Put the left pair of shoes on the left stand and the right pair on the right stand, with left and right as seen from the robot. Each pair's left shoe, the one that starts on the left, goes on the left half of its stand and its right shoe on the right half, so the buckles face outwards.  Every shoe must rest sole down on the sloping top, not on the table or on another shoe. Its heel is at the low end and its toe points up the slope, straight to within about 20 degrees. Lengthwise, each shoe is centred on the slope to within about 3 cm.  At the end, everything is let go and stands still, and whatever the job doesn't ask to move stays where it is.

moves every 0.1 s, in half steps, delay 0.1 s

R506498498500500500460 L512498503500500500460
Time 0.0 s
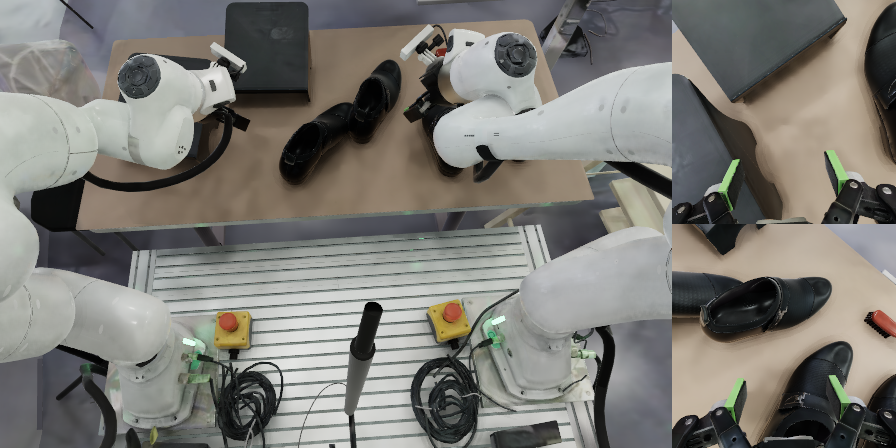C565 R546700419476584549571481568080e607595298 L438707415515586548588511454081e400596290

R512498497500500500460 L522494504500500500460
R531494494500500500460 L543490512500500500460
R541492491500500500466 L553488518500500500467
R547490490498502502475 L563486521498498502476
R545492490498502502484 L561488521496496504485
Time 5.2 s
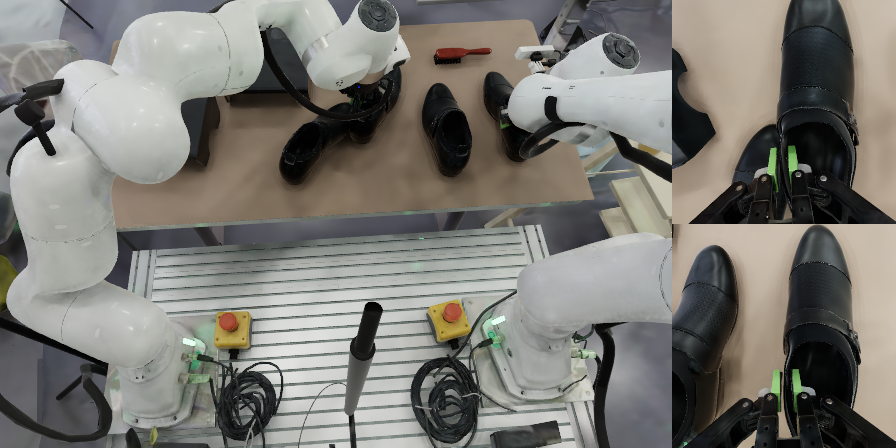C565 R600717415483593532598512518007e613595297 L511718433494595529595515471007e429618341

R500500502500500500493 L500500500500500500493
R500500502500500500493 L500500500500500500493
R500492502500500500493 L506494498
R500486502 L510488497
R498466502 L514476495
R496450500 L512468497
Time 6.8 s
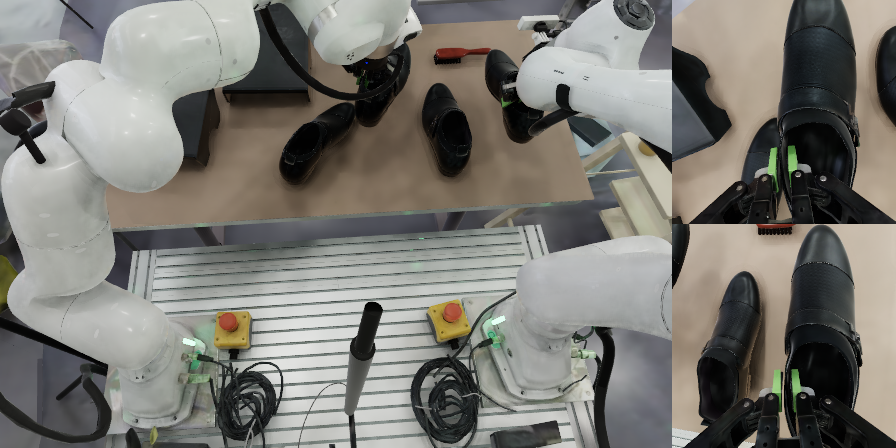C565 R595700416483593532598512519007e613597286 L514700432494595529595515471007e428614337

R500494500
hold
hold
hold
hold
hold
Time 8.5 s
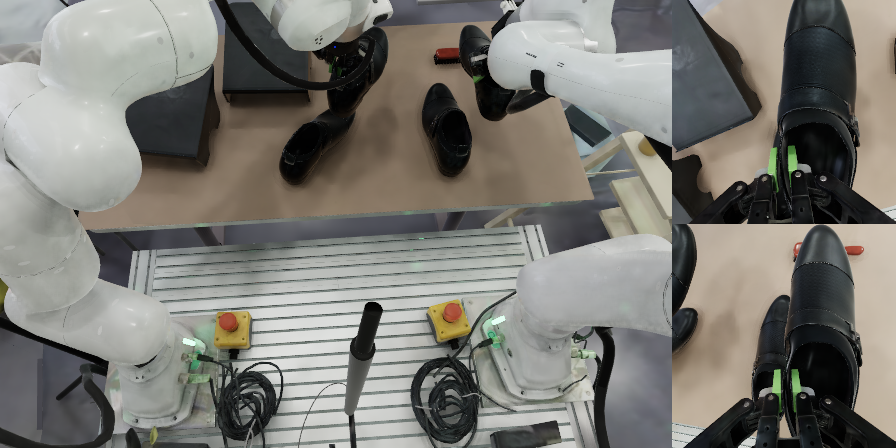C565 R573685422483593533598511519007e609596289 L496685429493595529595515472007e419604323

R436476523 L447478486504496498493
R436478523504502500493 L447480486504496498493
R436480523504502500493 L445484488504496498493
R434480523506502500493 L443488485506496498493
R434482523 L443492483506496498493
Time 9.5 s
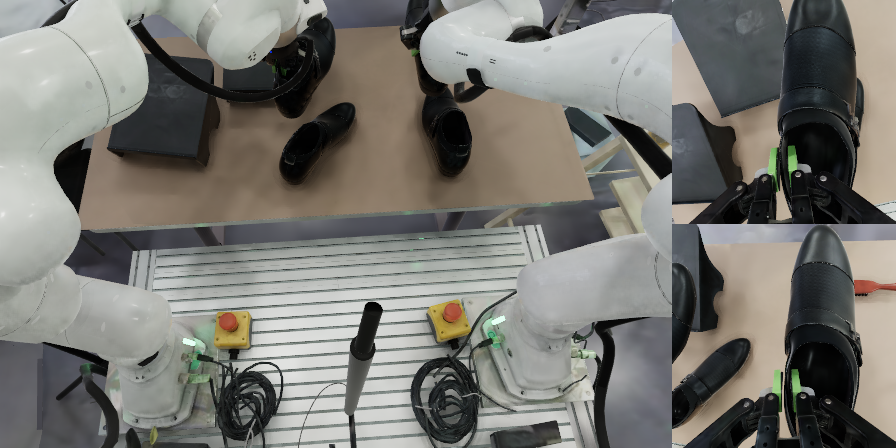C565 R541676431483590540598511517007e601595301 L468679421492593536597515481007e409596299

R432500525504504500493 L445500484506496498493
R432502525506504500493 L441502485506496496493
R432506525 L439504485504494498493
R434506527506502500493 L443504487504496496493
R434508527 L443504487506496498493
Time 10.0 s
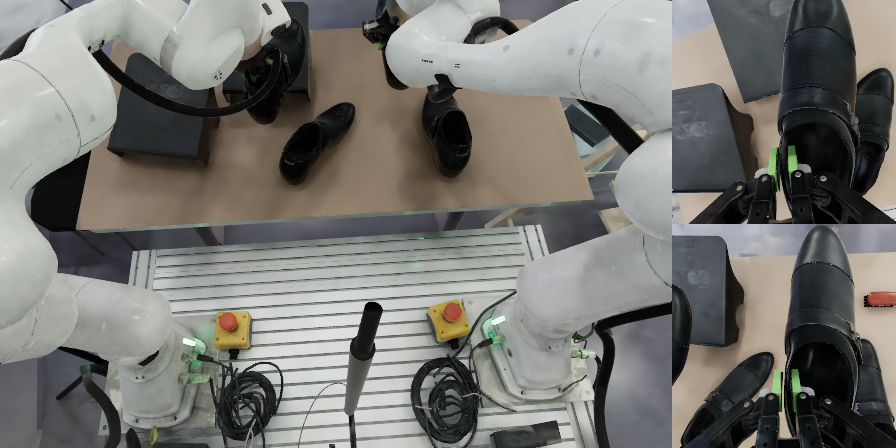C565 R523676436484588544598510515007e596595311 L453679417491592539598515486007e405596287

R432510525506502500493 L443504487506496496493
R432510525 L441506485506494498493
R432510527506502500493 L443506487506494498493
R432512525 L443508489506496498493
R434514523504502500493 L443508491506496498493
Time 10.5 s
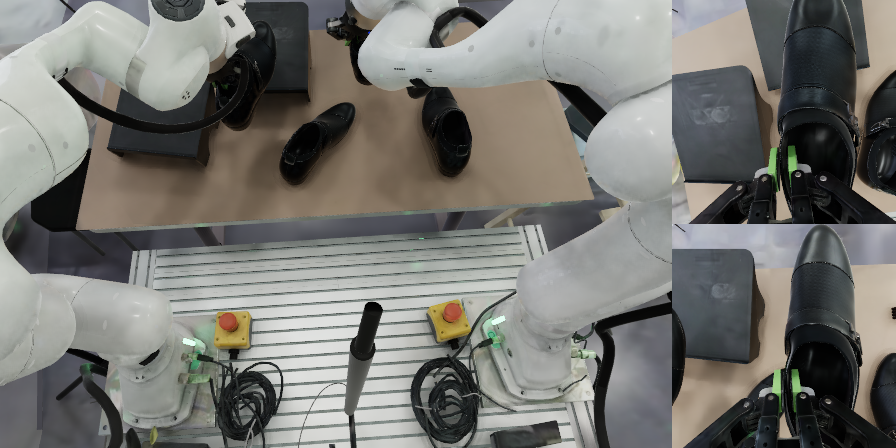C565 R506679442484586548599510514007e591598324 L438681414490590542599514492007e403597278

R432514523504502500493 L441508491506496498493
R434514525506502498493 L441508491506496498493
R432516523 L443510491506496498493
R432516525504502500493 L440510493506496498493
R434514525504502500493 L442512493504496498493
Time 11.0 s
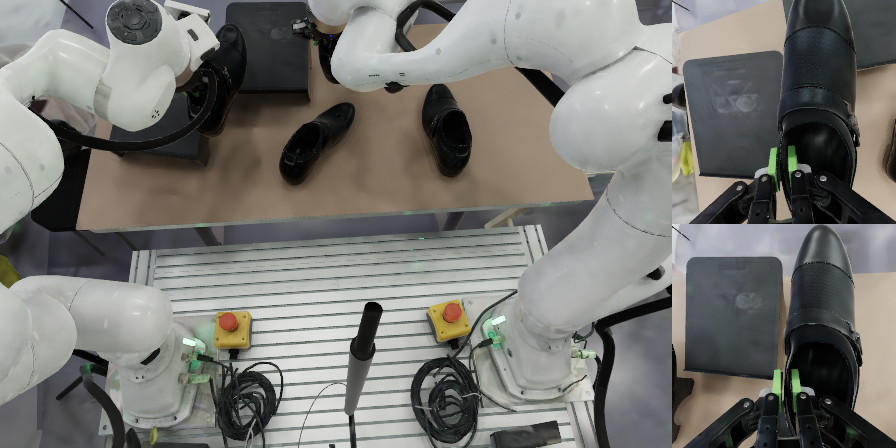C565 R487683447485584552599510512007e583605338 L421684411489588546599514497007e401599270

R434516523506502498493 L442512493504496498493
R434518523 L442514495504496498493
R432518523504502500493 L444514495506498498493
R434522523 L446518496
R440522521 L454518496
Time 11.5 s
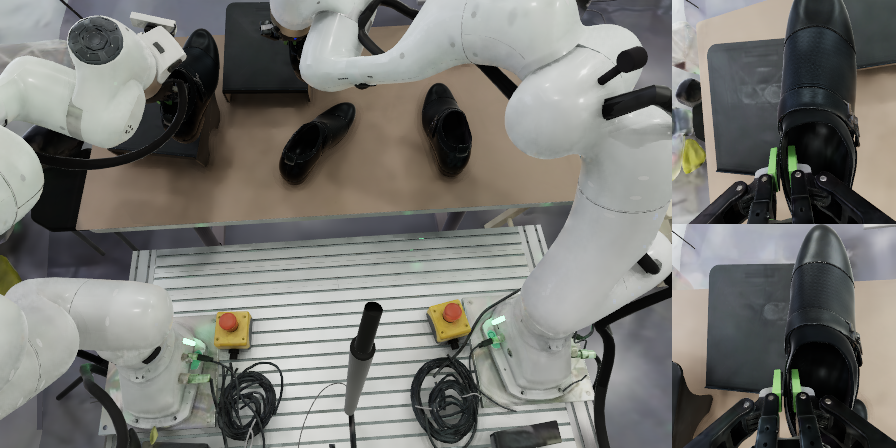C565 R472686452485583555599510511007e575612347 L408688410489587548599513501007e400600267

R461516515 L472514498
R471516512 L484512501
R477518508 L488516501
R473522508 L486518501
R479518508 L490514503
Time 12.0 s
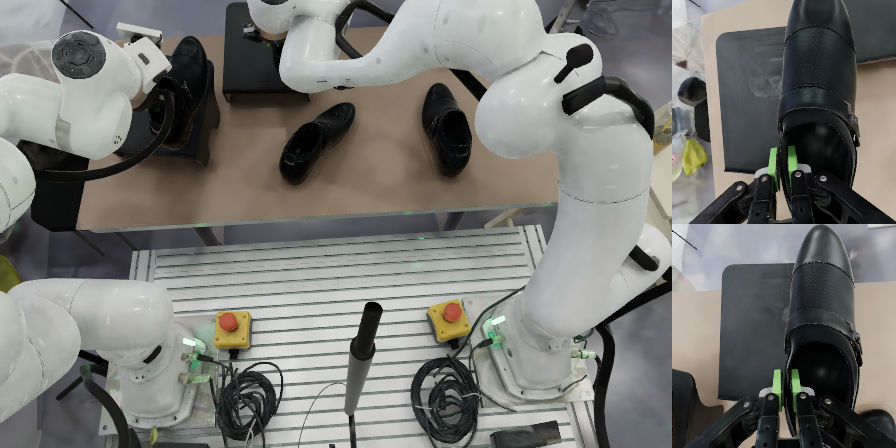C565 R463691454485582555599510511007e568620351 L401692408489587548599513500007e400600266

R489514507 L496510504
R494514504 L498510504
R494518500 L498512504
R492518501 L500510504
R494512502 L500506504
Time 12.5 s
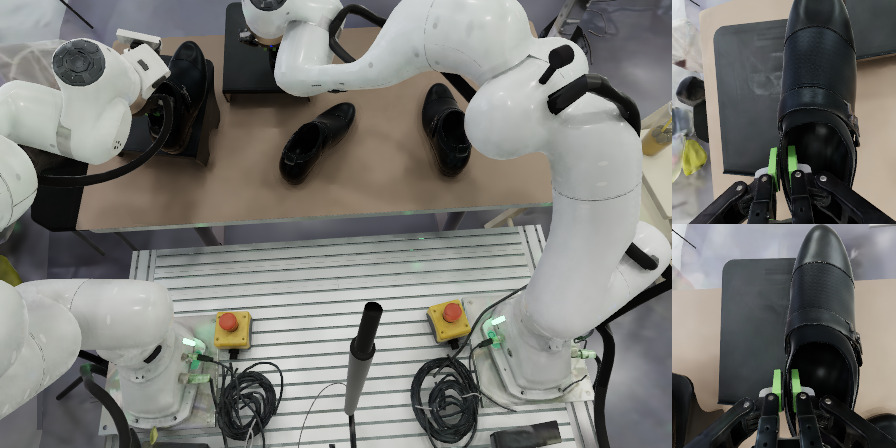C565 R461694455486583555599510511007e566623353 L400695408489587548599512500007e400599268

R496512502 L500506502
R496514502 L500508502
R496514502 L500508504
R496510500 L500502504
R498504500 L502498504
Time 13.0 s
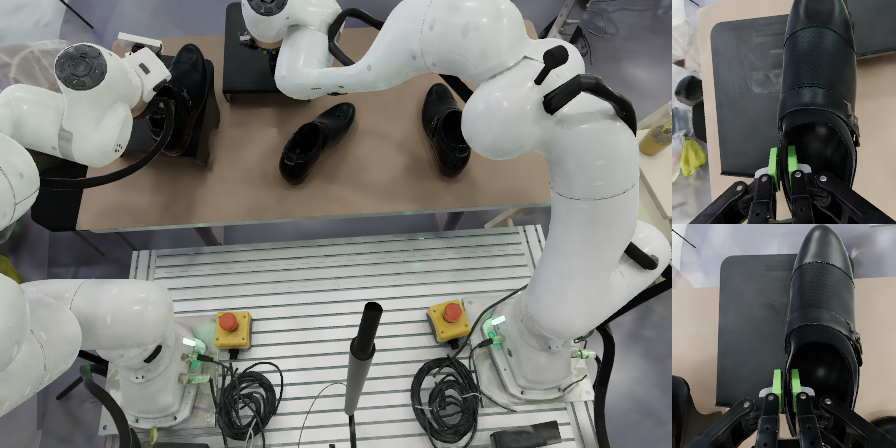C565 R460696456486582555599510511007e565623354 L400697409489587548599512500007e400599269

R498504500
R498504500
R498504500
R498504500
hold
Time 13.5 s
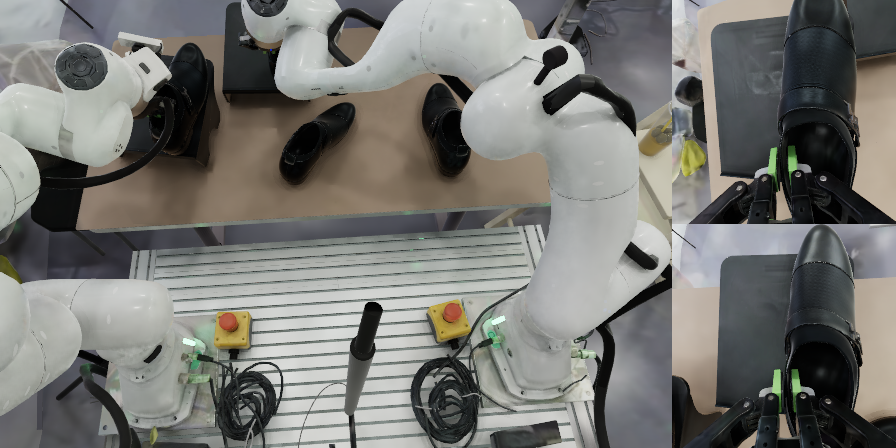C565 R460696456486582555599510511007e565623354 L400697409489587548599512500007e400599269

hold
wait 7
R500502498500500500517 L500500500500498500518
R500502498500500500517 L500500500500498500518
R500500498500500500517 L500500500500500500517
R504494502502502500509 L498504496498500500508
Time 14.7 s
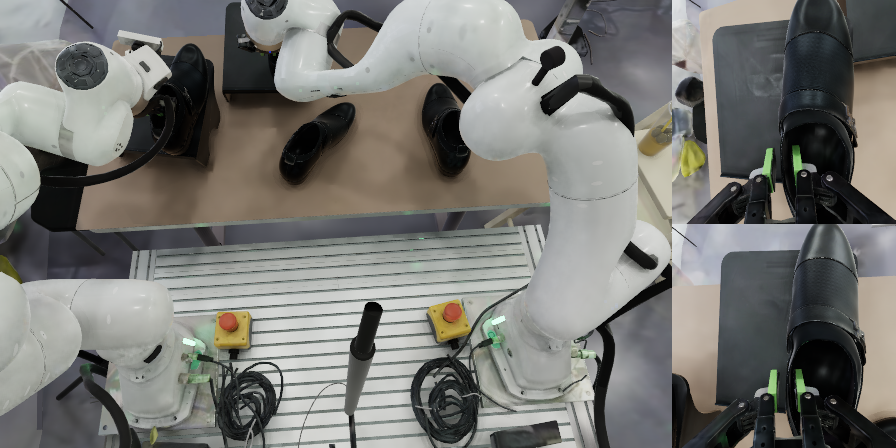C565 R460698455485582555599510512022e565623353 L400696409489586549599512501024e400599269

R506480500 L498498496
R506474495 L500488496
R511456489 L504470494
R515444483 L509458491
R530446480 L513458489
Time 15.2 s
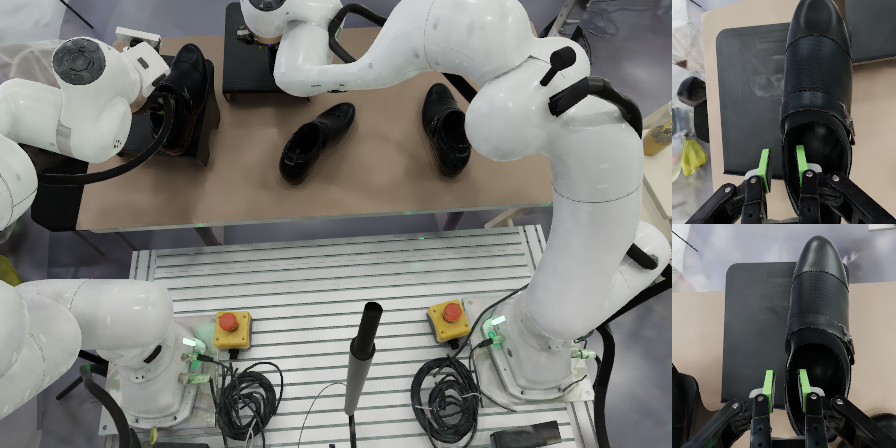C565 R461689454486582556599510511024e567620351 L401691409489587549599512501025e400600267

R540458479 L517464489
R554476478 L529474488
R560482479498498500500 L537476487
R568490475496500500512 L545484486
R566492475496500500512 L547488486498502500500
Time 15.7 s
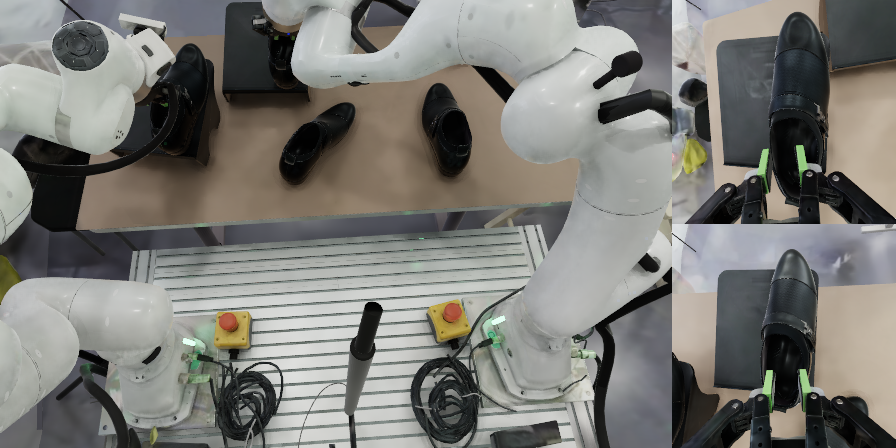C565 R473681450486582555599509511025e575611344 L407685406489587549599512501025e399602261

R564498473496500498510 L549494486498506498500
R564500473 L549494486496508498500
R564504473496500500500 L549496486496512496512
R565506471494500500500 L551496486496512496512
R565508471494500498500 L549498488496512496509
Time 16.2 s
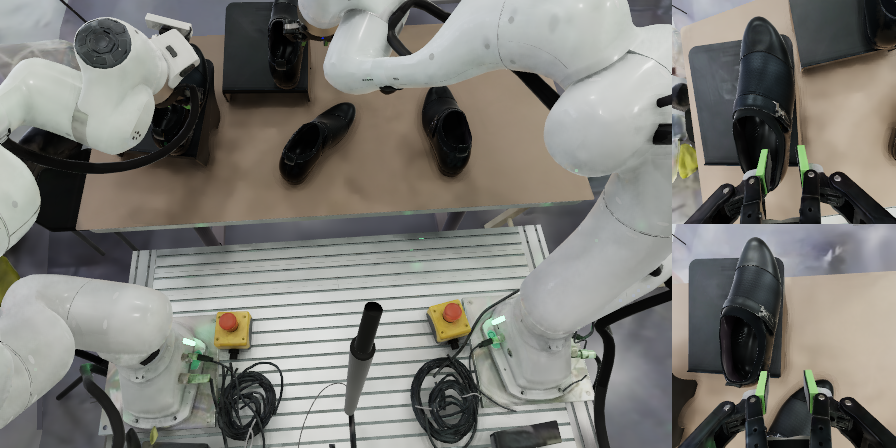C565 R492681443488585552599508510036e585602333 L421683403495588547599510492036e397602260

R563508471496500498500 L547498488494512498500
R563510471496500500500 L551498488494514496500
R564510473496500500500 L553502490494514496500
R562510473496500500500 L551506490496512496500
R561512471496502498500 L549504490496512496500
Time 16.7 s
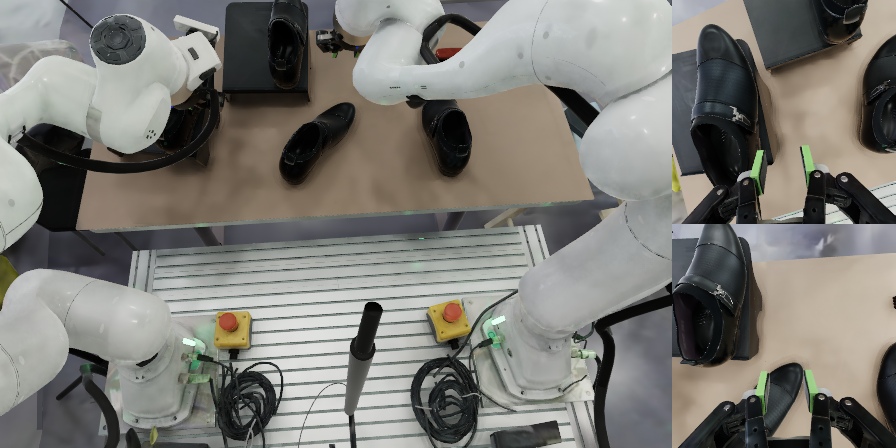C565 R506683437490587549599507509036e591598323 L433683401502590544598507481037e394602262

R561512471494502498500 L551502490496512496500
R563512471 L551504492494512496500
R563512471496500500500 L551508492494514498500
R563514469496500500500 L551508492496514498500
R561514471496500500500 L551510492496512496500
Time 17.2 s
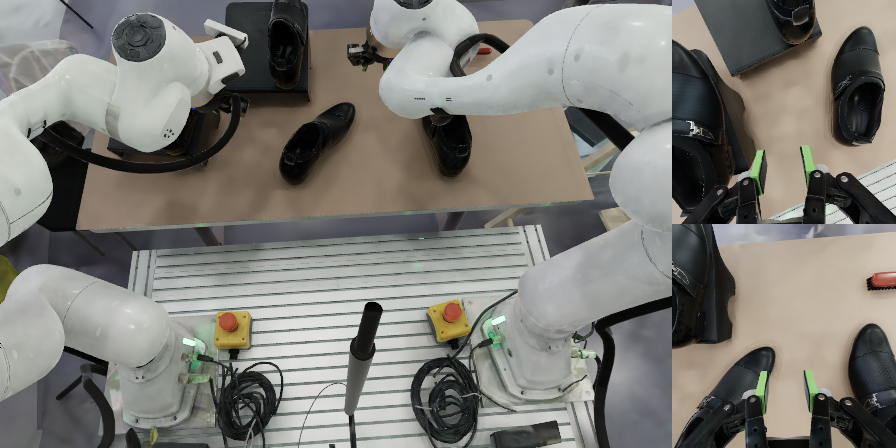C565 R522687430492589545600506507036e596595312 L446684399509591541595504469037e392600267

R561514471496500498500 L551510494496512496500
R563516469496500498500 L550512496494514496500
R561514469496500500500 L550512496496514496500
R561514469496500500500 L549514494496512496500
R559516469496500498500 L549518494496512496500
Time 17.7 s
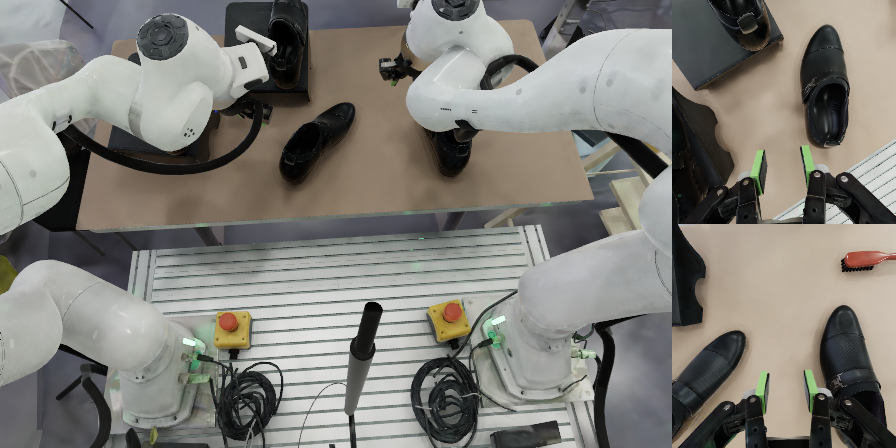C565 R540691422493591541600504506036e602595301 L460688397517592536591500457037e392598274

R559516469496500498500 L550518496494512496500
R559516469494502500500 L548518498494512496500
R559516467 L546520496496514496500
R557516464496500498500 L547520494496514496500
R557516464496500498500 L545524492496512496500
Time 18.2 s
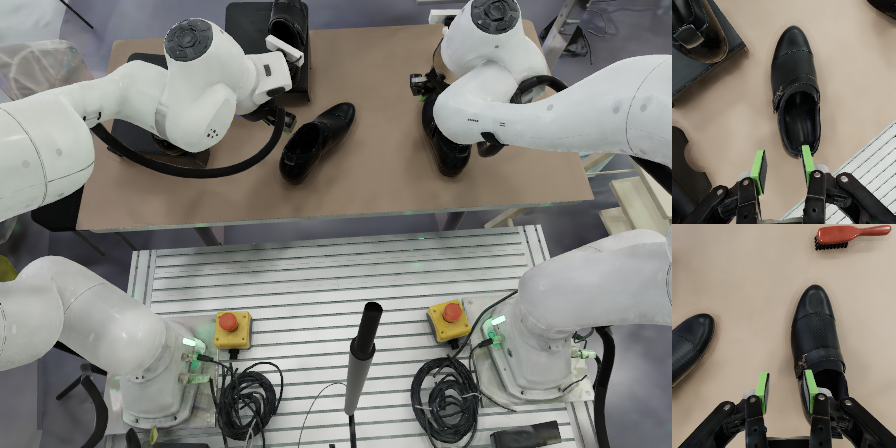C565 R554695415495592538600503505036e607596292 L471693395523592531585496448037e395597282

R559516465494500498500 L545524494496512496500
R557516466 L537526491496508498500
R551516468 L529524490498504498500
R534512477 L519514493
R528508482500500500500 L513510491500502498500
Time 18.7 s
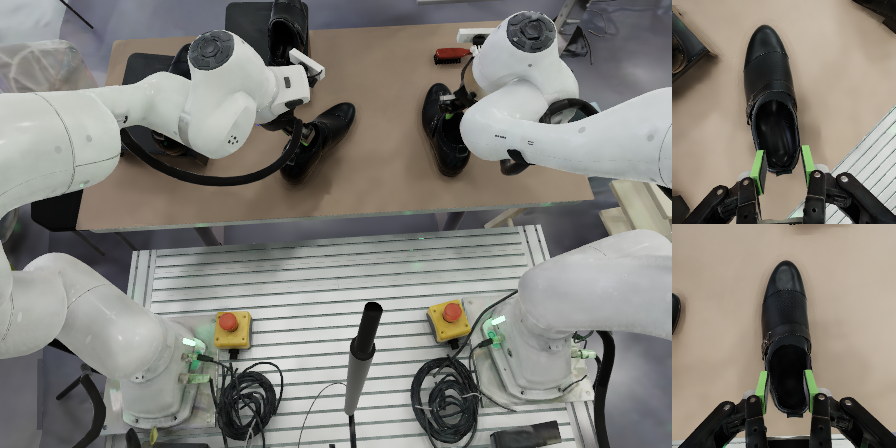C565 R568699406496593535600502504036e612598282 L481699393527592527581493442037e398596288

R523508484 L507512489
R528508482 L509512489
R519506487 L509510493
R515506491 L506508496
R515506493 L506506496
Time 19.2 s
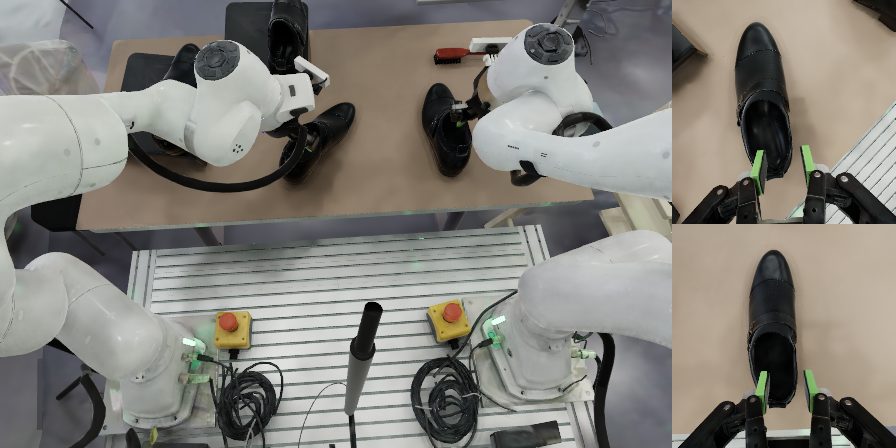C565 R573701403496594535600502504036e614600277 L482701392528592526581493441037e399596289

R517504493 L506506495
R515504493 L506506495
R513506493 L506506496
R513506493 L508506499
R510502497 L506504498
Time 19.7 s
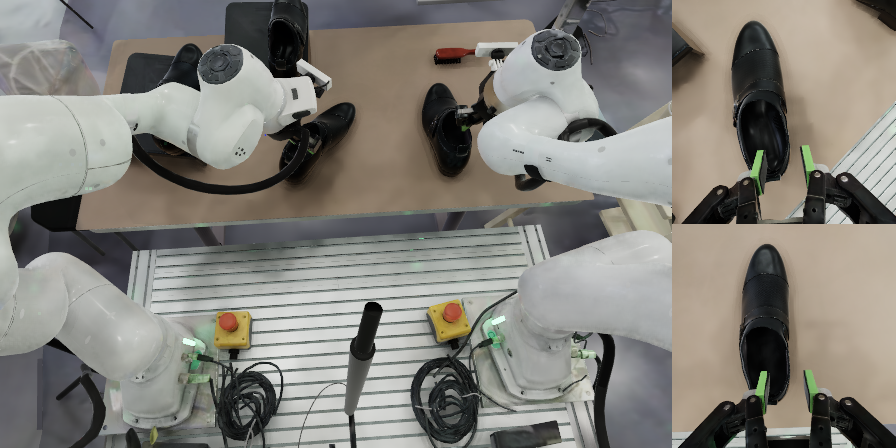C565 R576702402496594535600502504036e615601276 L483703391528592526581493441037e399596290

R506500498 L504500498
hold
hold
hold
hold
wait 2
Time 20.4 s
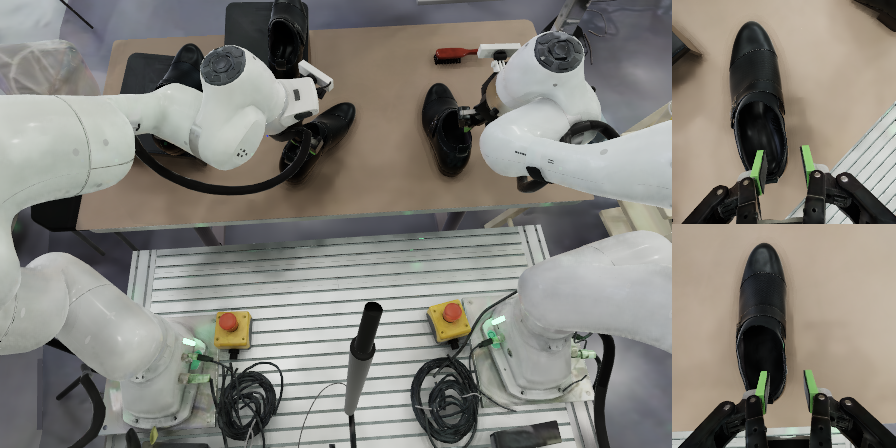C565 R577702401496594535600502504036e614600276 L484703391528592526581492441037e401596291

hold
R500512504 L504512502
R497526510 L507524507
R497548518 L515546513
R496558524 L519558518500502500500
R498554522 L519554518
R497542518 L515542515
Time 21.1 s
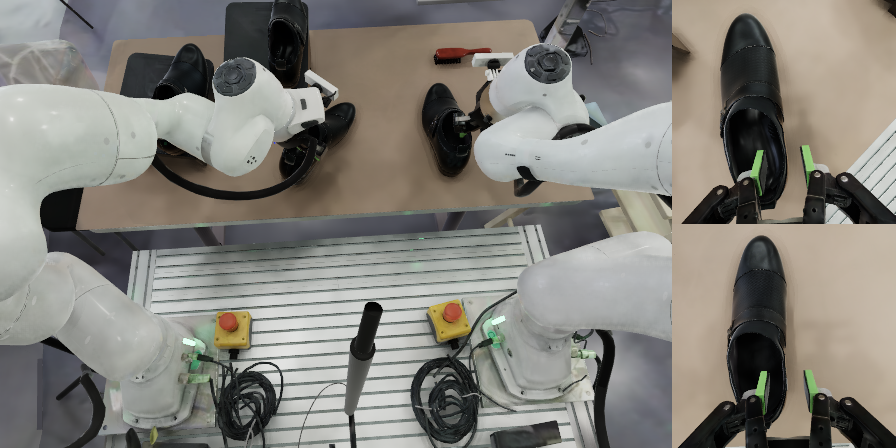C565 R576712404496594535600502505036e611598284 L486712393527593526580493441037e405596297

R497522510 L507522511
R498512506 L504512506
R500504504498502500464 L504504504500500498464
R500504504498502500464 L502504502500500500464
R498504504498500500466 L502504502500500500467
